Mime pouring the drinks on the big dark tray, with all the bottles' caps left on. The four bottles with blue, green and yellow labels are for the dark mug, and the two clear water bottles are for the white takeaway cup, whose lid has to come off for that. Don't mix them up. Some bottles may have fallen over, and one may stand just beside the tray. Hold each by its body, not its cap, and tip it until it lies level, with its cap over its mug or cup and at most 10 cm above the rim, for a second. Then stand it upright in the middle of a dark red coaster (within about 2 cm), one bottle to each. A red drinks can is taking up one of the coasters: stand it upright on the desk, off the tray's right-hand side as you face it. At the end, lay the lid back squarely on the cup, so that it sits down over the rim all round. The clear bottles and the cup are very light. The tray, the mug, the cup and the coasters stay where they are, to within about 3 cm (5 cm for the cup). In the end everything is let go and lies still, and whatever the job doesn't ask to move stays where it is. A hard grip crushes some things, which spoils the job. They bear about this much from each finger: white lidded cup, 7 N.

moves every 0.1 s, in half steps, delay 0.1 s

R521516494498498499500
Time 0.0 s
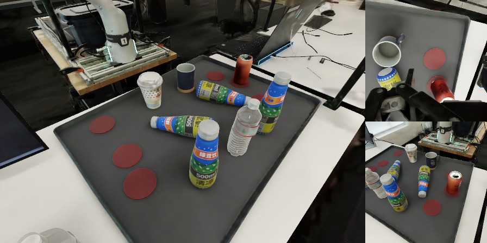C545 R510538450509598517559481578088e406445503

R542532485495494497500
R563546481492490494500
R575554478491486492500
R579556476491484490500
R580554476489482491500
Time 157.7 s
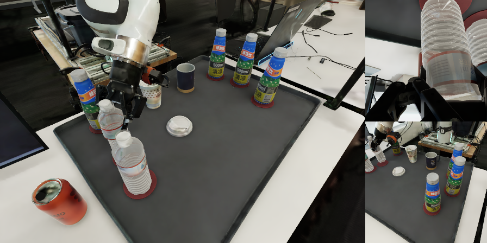C545 R450584331472574439591501459059e445460448

R513510500499492496490
R513514500499494496490
R513510500499494496490
R515504500499494496490
R515500500499494496490
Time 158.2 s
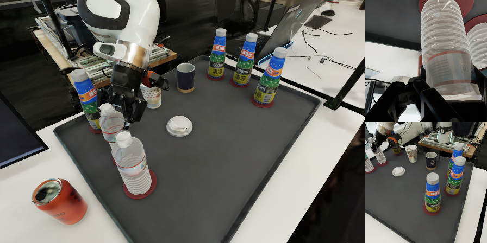C545 R450587331472574439591501459059e446462447

R513496502499494498490
R513496502499492498490
R513496502499492498490
R511496503499494498490
R507498502
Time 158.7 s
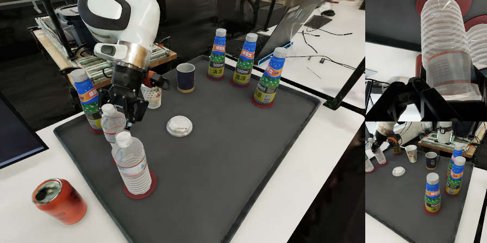C545 R451587330473574438592501461060e447462447

R503498503
hold
hold
hold
R499500502500500500529
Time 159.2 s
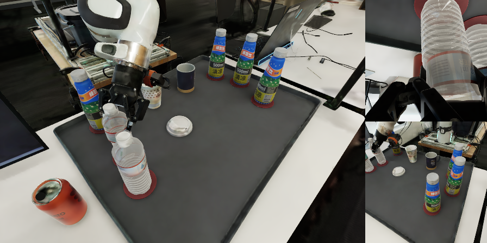C545 R452587330474574438593500462060e447462447

R499500502500500500529
R499500502500500500529
R501500502500500500521
R501500502500500500512
hold
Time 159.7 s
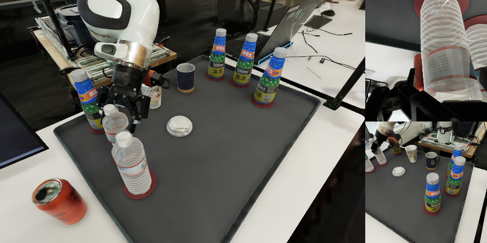C545 R452587330474574438593500462087e447462447

hold
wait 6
R511464530
R522430560
R536416579506496498500
R541416588513492500500
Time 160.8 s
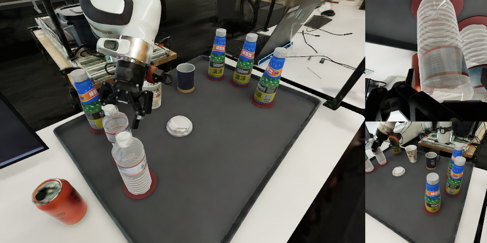C545 R455583333476574437593499463088e445460450

R527438575515494502500
R532476565524488503500
R542510556530482503500
R554534548537476504500
R563546542540472502500
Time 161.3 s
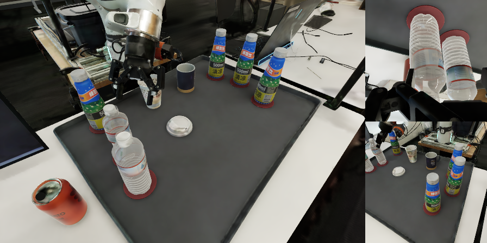C545 R464576345482581444596501471088e438452459

R563552537542468500500
R564556533544466499500
R562558533544466499500
R564558531544466499500
R567556530544466499500
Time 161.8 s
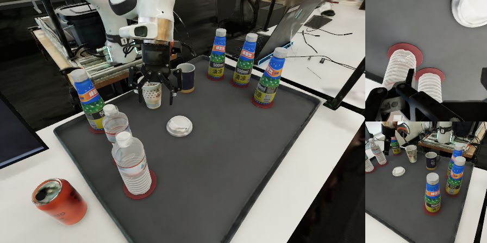C545 R478585354493593464599504490088e440454457

R569556529546466499500
R551542516533474498500
R546540515532476497500
R543538516530478497500
R541538519532478497500
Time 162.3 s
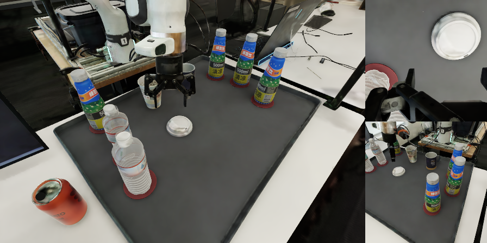C545 R488593360498599484600504509088e442458451

R535528512526484496500
R527530506520488496500
R520532502516492497500
R515532502514494498500
R513530502514496498500
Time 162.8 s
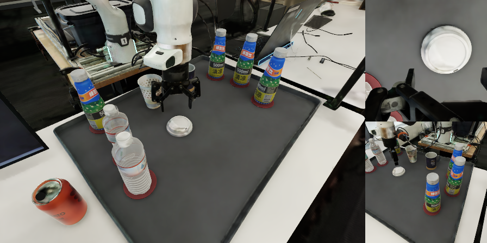C545 R492598362498600493598503517088e443461447

R513528502513496496500
R513524502513496496500
R513524502511496497500
R513522502511496497500
R511516503511498495500
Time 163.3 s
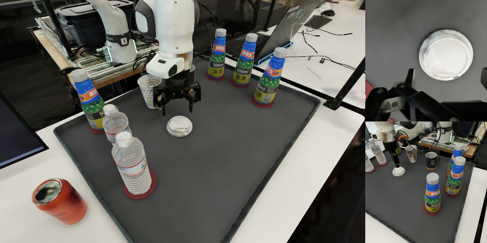C545 R492602363498600496598503520088e445463444

R511510501511498495500
R510506499509498495500
R510504499509498495500
R511504501509500495500
R509504502509500495500
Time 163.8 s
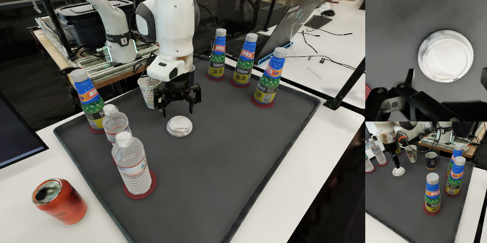C545 R493604363499600497598502520088e445464443

R506504500508500498500
R504502499
hold
hold
hold
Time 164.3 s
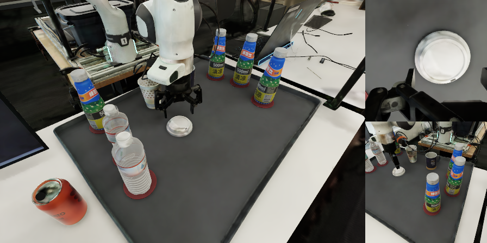C545 R494604363500600501598500520088e444465441

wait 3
R499516502
R499530502
R500538500
R501540498
R504536493
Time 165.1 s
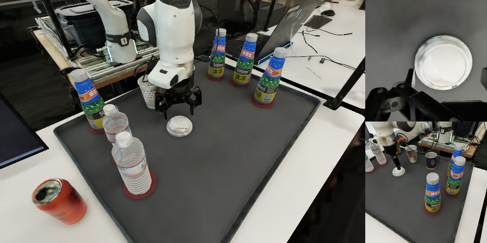C545 R493607364499600503598500520088e445467440

R505530488493500498500
R507526488493500498500
R505520488493500498500
R505520488493500498500
R505520488493500498500
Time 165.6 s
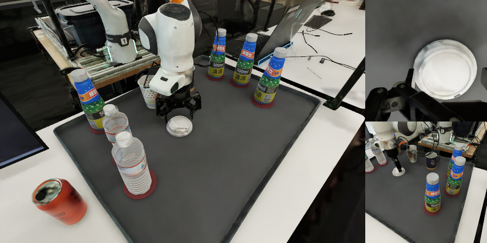C545 R493612364499600503598500520088e446469438

R505518488493500498500
R505514488493500498500
R503508489494500500500
R503506489494500500500
R502504487494500500500
